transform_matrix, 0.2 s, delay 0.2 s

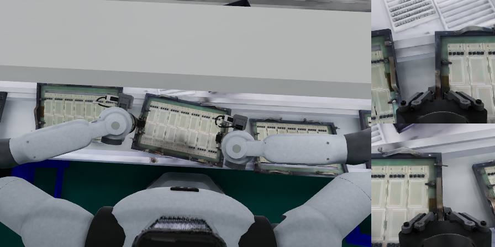R 313 -152 88, 29 -4 -96, -14 -99 0, 11. L 361 198 89, 29 -4 -96, -14 -99 0, 12. Camera 123 -2 1022, 25 1 -97, 5 -100 0
right matrix: 0.947 -0.136 0.291 0.313 -0.129 -0.991 -0.045 -0.152 0.294 0.005 -0.956 0.088; gripper: 0.011
left matrix: 0.948 -0.137 0.286 0.361 -0.131 -0.991 -0.042 0.198 0.289 0.002 -0.957 0.089; gripper: 0.012

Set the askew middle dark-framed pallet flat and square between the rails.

right matrix: 0.964 -0.020 0.266 0.336 -0.018 -1.000 -0.011 -0.154 0.267 0.006 -0.964 0.091; gripper: 0.000
left matrix: 0.965 -0.017 0.263 0.340 -0.016 -1.000 -0.008 0.199 0.263 0.003 -0.965 0.091; gripper: 0.000
